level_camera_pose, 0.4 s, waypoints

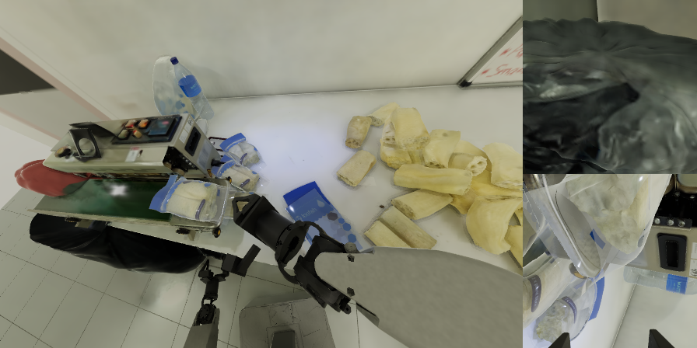R -109 326 101, -72 41 56, -32 -91 25, 38. L -399 834 -30, -15 37 92, 99 4 15, 89. Base. Camera 554, -16 86 48, 98 19 0
R473582275428541556468409525038 L400709243485537592599504515089 B500500500

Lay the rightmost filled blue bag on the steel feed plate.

done
